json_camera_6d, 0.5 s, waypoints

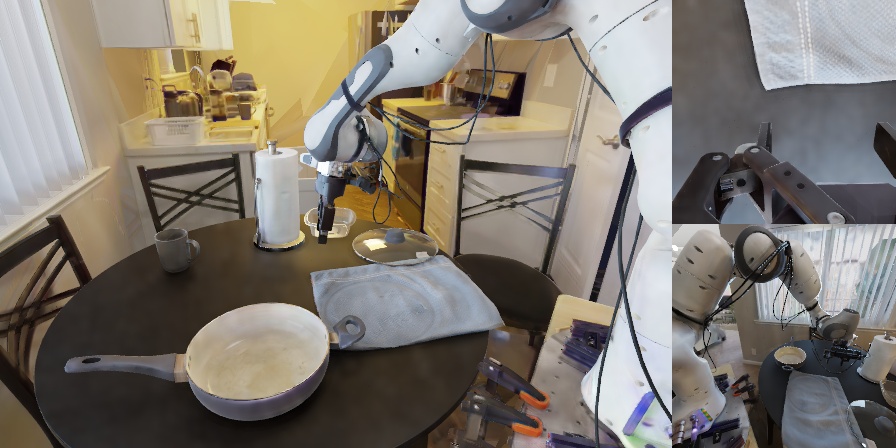R -38 30 1006, -18 91 36, 10 38 -92, 75. Camera 568, -2 -92 -39
{"arm": {"position": [-0.038, 0.030, 1.006], "rotation": [0.979, 0.129, 0.156, 0.096, 0.383, -0.919], "gripper": 0.075}}

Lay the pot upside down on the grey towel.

{"arm": {"position": [-0.187, 0.087, 0.871], "rotation": [0.942, 0.228, 0.246, 0.148, 0.375, -0.915], "gripper": 0.070}}
